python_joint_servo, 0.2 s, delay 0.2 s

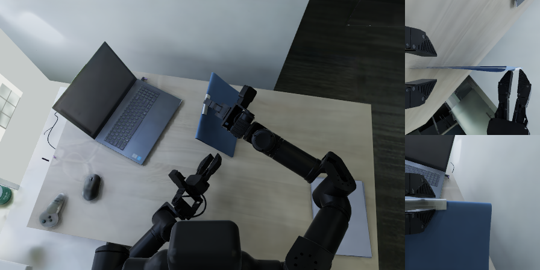R joints -63 -41 72 -97 -132 -2 -37, 631 -28 172, 66 48 -58, -11 -70 -70, 19. L joints 8 22 -40 -114 56 -1 20, 426 -48 74, 82 -50 -27, -18 -68 71, 39. Camera 74 -16 1228, 37 1 -93, -1 -100 -2
right.servo_j([-1.098, -0.721, 1.257, -1.691, -2.296, -0.034, -0.652])
right.gripper.move(0.019)
left.servo_j([0.140, 0.377, -0.699, -1.984, 0.976, -0.017, 0.356])
left.gripper.move(0.039)

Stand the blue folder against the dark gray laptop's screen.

right.servo_j([-1.095, -0.726, 1.255, -1.693, -2.299, -0.031, -0.647])
right.gripper.move(0.000)
left.servo_j([0.114, 0.372, -0.711, -1.956, 0.983, -0.022, 0.356])
left.gripper.move(0.032)
